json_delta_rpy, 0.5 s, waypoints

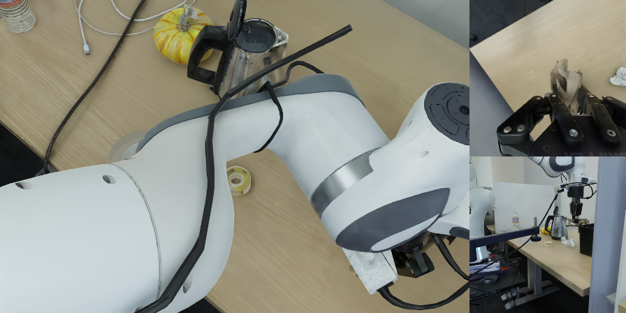R 409 -384 199, 0 -1 -100, 47 88 -1, 33. Camera 67 -395 965, 38 30 -88, 62 -78 0

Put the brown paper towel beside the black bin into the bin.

{"arm": {"position": {"x": 89.2, "y": 1.8, "z": 18.8}, "rotation": {"roll": 0.9, "pitch": -0.3, "yaw": 19.8}, "grip": 0.00}}
